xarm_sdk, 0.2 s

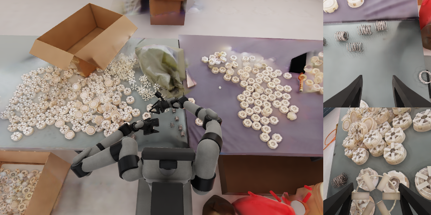R 481 106 117, -8 89 -45, 84 -18 -51, 59. L 325 61 123, 13 -75 -65, -99 -8 -11, 39. Camera -188 19 1233, 52 1 -85, 3 -100 0
right.set_servo_cartesian([481.3, 106.4, 116.7, -131.5, -47.2, 37.9])
right.set_gripper_position(561)
left.set_servo_cartesian([325.1, 60.7, 123.4, -170.8, -48.8, -92.5])
left.set_gripper_position(367)

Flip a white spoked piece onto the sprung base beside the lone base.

right.set_servo_cartesian([479.4, 122.8, 111.2, -144.0, -47.5, 49.6])
right.set_gripper_position(506)
left.set_servo_cartesian([308.2, 57.6, 116.4, -171.0, -39.7, -95.8])
left.set_gripper_position(366)
